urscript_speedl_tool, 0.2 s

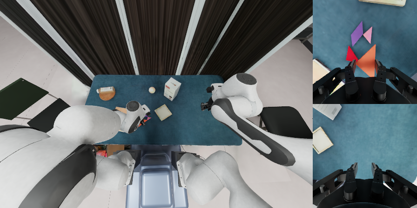R 346 634 243, 0 100 0, 100 0 3, 36. L -127 820 203, -1 100 0, 64 0 -77, 46. Camera 879, 0 92 40, 100 0 0

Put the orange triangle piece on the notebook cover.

speedl(in_tool([0.000, 0.000, 0.000, 0.00, 0.00, 0.00]), a=5) # right
rq_move(146) # right
speedl(in_tool([-0.084, -0.122, -0.005, 0.00, -0.01, -0.09]), a=5) # left
rq_move(237) # left
